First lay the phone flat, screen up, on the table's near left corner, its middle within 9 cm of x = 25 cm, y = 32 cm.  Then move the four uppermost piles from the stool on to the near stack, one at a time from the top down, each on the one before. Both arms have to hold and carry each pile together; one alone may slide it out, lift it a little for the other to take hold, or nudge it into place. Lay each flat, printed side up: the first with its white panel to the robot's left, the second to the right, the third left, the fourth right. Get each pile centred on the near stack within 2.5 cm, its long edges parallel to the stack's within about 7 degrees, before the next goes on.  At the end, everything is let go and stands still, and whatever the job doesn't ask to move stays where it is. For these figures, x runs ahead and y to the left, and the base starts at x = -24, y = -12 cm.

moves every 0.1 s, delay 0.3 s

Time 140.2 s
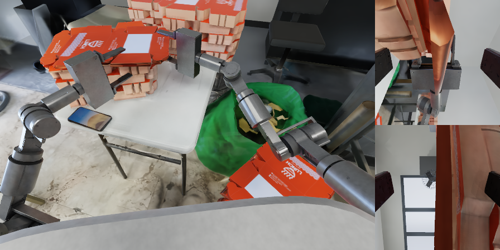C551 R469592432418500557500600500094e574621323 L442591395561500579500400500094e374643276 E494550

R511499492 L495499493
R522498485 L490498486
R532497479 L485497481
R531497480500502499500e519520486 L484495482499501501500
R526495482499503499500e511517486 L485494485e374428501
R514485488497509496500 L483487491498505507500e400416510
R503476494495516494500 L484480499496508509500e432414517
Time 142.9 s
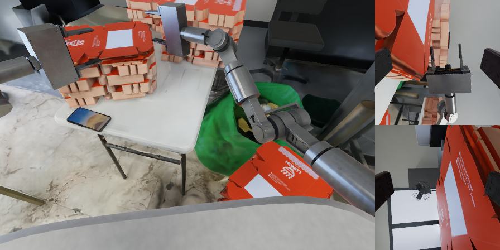C551 R460578441426514566512599492094e555602327 L418577399558514580508401511094e322596281 E494550

hold
R505497495 L496497494
R510493490 L492492488
R519484483 L485484479
R526477478 L479477472
R522483483 L483482478
R514489489 L488488486
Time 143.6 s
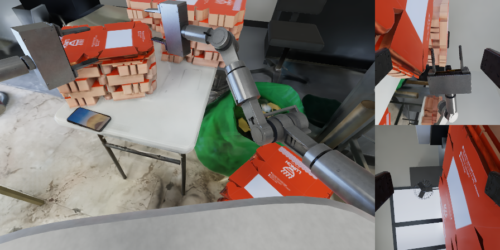C551 R461574436425514565510599490094e554604326 L416575395558514580508401511094e319593278 E494550

R507494495 L494494494
R502499500 L498499499
hold
hold
hold
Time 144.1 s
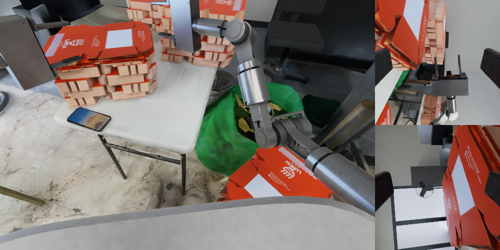C551 R469567430425514565511599491094e558607326 L409568387558514581509401511094e312586270 E494550

hold
hold
hold
hold
hold
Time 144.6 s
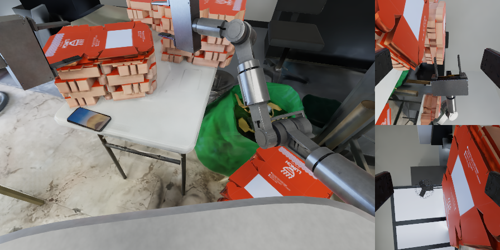C551 R469567430425514565511599491094e558607326 L409568387558514581509401511094e312586270 E494550

hold
hold
hold
hold
hold
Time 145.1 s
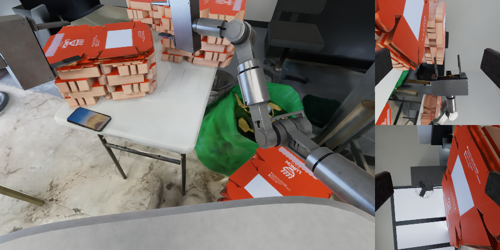C551 R469567430425514565511599491094e558607326 L409568387558514580509401511094e312586270 E494550

hold
hold
hold
hold
hold
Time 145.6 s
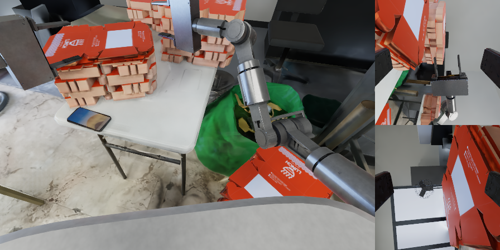C551 R469567430425514565511599491094e558607326 L409568387558514580509401511094e312586270 E494550

done
